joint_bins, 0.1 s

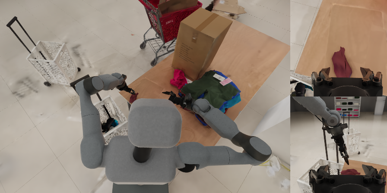R joints 1 2 -46 118 72 -10 -28, 461 -131 315, 45 79 -41, 87 -49 0, 89. L joints -45 -77 126 -65 -134 28 16, 632 102 103, 22 -33 -92, -51 -84 18, 80. Camera -152 -5 1287, 53 -1 -85, 1 -100 2

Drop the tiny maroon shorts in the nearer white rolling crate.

128 128 128 128 128 128 128 255 134 126 128 134 128 128 130 168
